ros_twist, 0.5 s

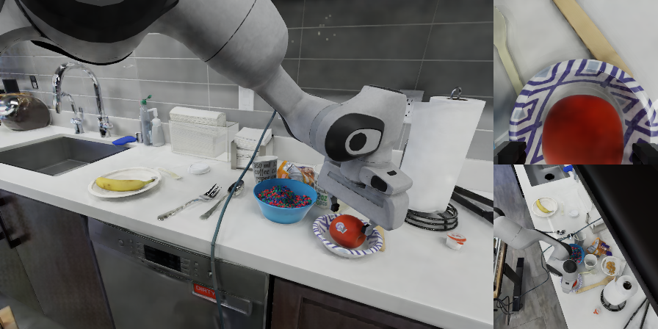R 660 -250 74, 1 6 -100, -37 -93 -6, 78. Camera 137 -371 400, 72 58 -38, 64 -77 1

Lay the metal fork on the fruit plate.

twist: {linear: {x: -0.039, y: 0.130, z: 0.089}, angular: {x: -0.02, y: 0.00, z: 0.12}}
gripper: {position: 0.059}
